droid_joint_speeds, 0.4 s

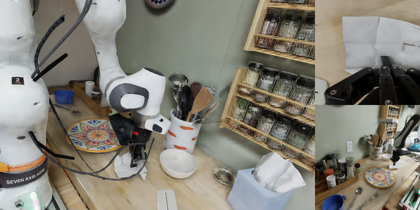R joints -9 -8 -8 -168 -1 159 3, 310 -89 32, -5 1 -100, 32 95 -1, 0. Camera -86 -514 513, 68 63 -38, 72 -67 18

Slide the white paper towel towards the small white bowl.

[0.03, 0.20, 0.07, 0.25, 0.02, 0.08, 0.07, 1.00]
